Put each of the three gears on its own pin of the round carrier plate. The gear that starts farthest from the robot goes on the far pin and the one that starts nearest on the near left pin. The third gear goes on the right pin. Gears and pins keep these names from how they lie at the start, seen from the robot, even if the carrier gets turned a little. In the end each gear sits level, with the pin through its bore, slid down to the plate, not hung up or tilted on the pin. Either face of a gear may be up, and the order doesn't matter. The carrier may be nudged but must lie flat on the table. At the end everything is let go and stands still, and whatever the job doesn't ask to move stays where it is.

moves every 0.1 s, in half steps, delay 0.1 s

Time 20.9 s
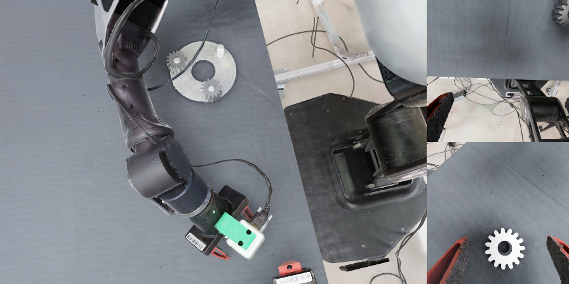C575 R510667252548579462439500421064 L530641231513599510477493597093

R501540504
R502530502
R502524500
R500516500
R500512500
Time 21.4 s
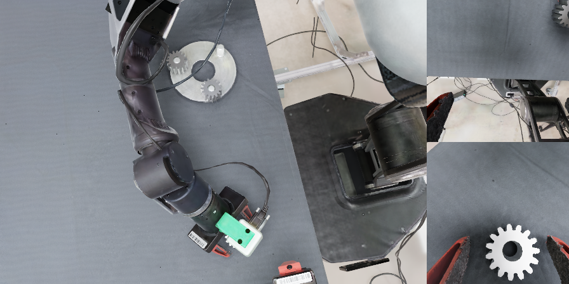C575 R511674253549579463439501421064 L530641231513599510477493597093

R500508500500500500490
R500506500500500500490
R500506500500500500467
R500504500500500500471
R502504500500500500485
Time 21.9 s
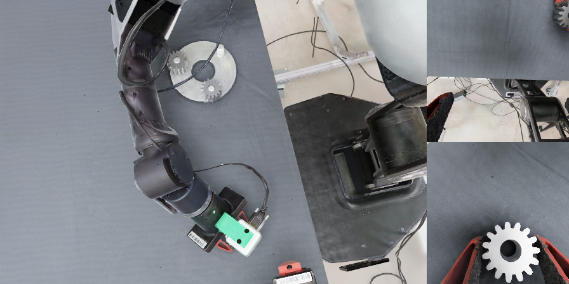C575 R510676253548579463439500421042 L530641231513599510477493597093

R502502500500500500486
R502502500500500500486
R502502500500500500486
R500488518
R499476536
R492462582
R483458615
R473460639
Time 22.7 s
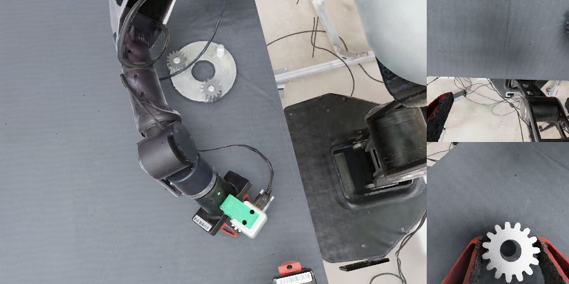C575 R512672263549579463440500420041 L530641231513599510477493597093

R471464647
R475466650
R473468648
R475472646
R475472648
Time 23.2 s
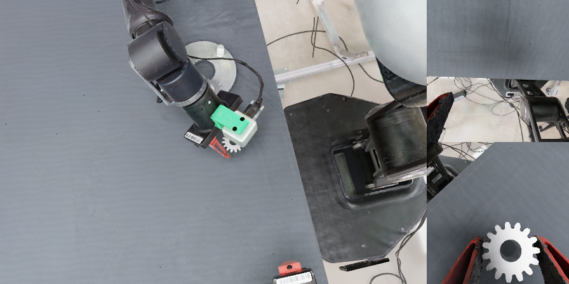C575 R508665297549579464440500420041 L530641231513599510477493597093

R477474648
R477476648
R480482633
R482484615502506500490
R487488589
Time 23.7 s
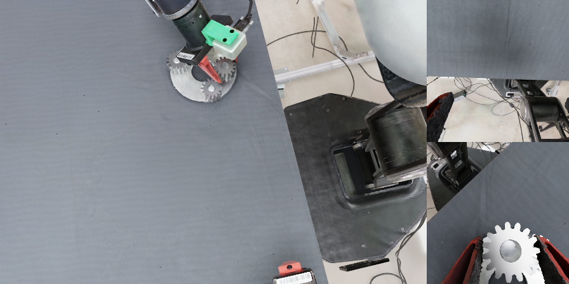C575 R504661334549579464440500420041 L530641231513599510477493597093

R490492571
R493498554
R494504542
R497510526
R500514512
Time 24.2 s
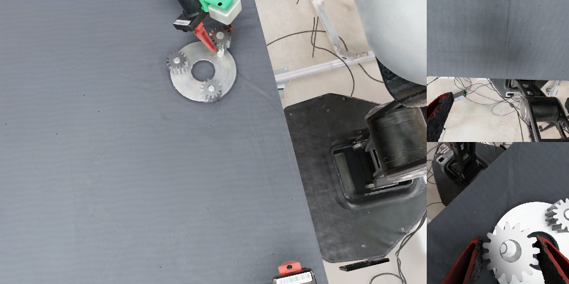C575 R503661346548580463440500420041 L530641231513599510477493597093

R500512502
R499510496
R499506494
R499504494
R497502493
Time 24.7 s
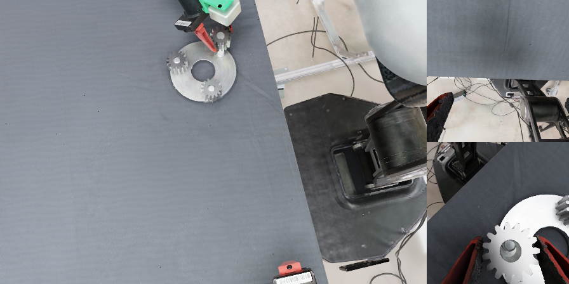C575 R503664347549580464439501421041 L530641231513599510477493597093

R497502495
R499498496
R499496496
R499496496
R499496496
R499496496
R499496496
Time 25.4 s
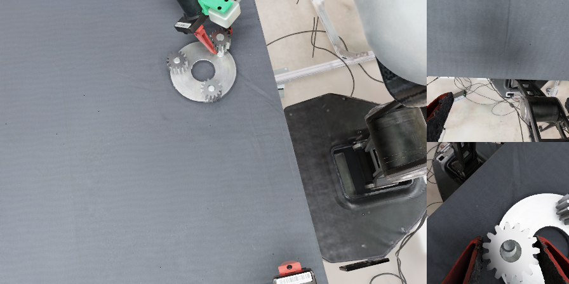C575 R503665347548580464439501421041 L530641231513599510477493597093

R498498498
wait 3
R500502498
R500506498
R500508500
R498508502
R498510502
R498512500
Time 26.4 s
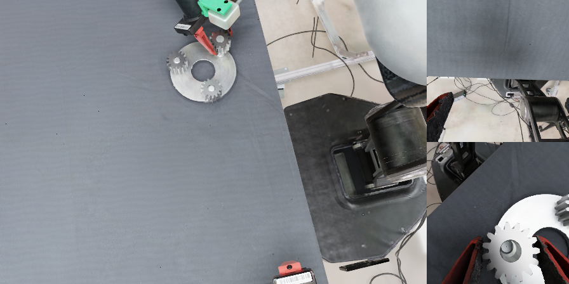C575 R503666346549579463439501421041 L530641231513599510477493597093

R500516500
R500518500
R500522502
R500528502
R500536502
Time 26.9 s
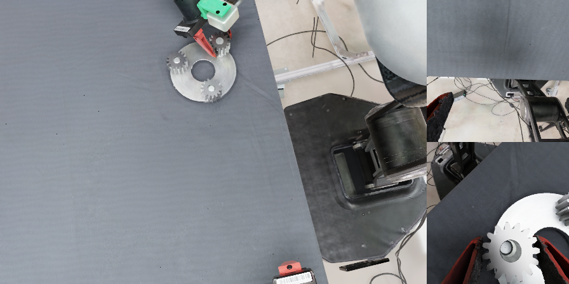C575 R503667346550578462439501421041 L530641231513599510477493597093

R500500500500500500490
R500500500
hold
R499506504
hold
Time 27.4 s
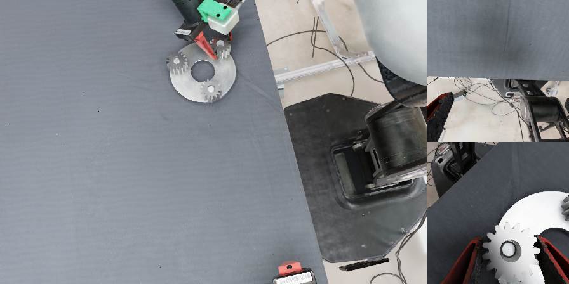C575 R503670346550578462439501421041 L530641231513599510477493597093

R498504502
R498506502
R498508502
R500508502
R498508502
R498508502
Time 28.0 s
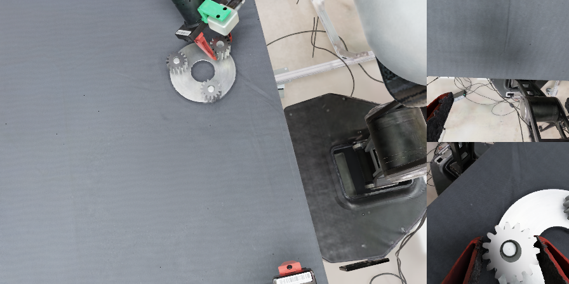C575 R503671346550578462439501421041 L530641231513599510477493597093

R498508502
R498508502
R500508502
R500508502
R498508502
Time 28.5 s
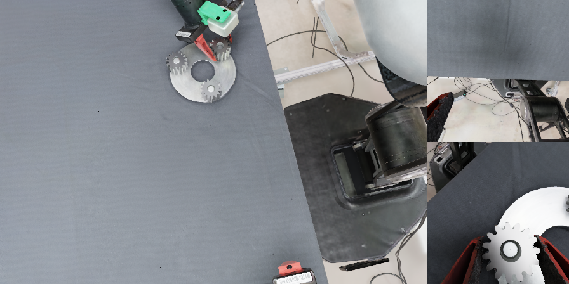C575 R503672346550578462438501421041 L530641231513599510477493597093

R498508502
R498508502
R500508502
R498508502
R498508502
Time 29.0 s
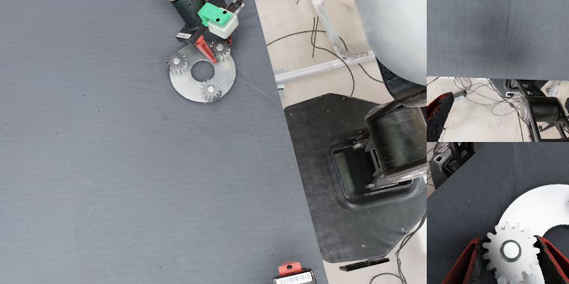C575 R503673346550578462439501421041 L530641231513599510477493597093

R500508500
R502506500
R502506500
R500506500
R500506500
R502506500
R500506500
R500506500
R502506500
R500504500
R500504500
R502504500
R502504500
R502504500
R502504500
R502504500
R502502498
hold
R500502500
hold
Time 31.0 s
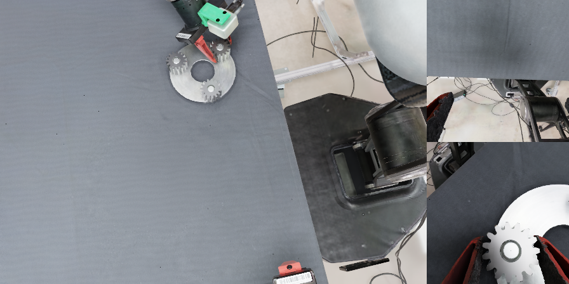C575 R503673346550578462439501421041 L530641231513599510477493597093

hold
R498502502
hold
R500500502
hold
R501500504
hold
R502500502
R504500503
R504500501
R504500501
R504498501
R504498501
R504498499
R502498498
hold
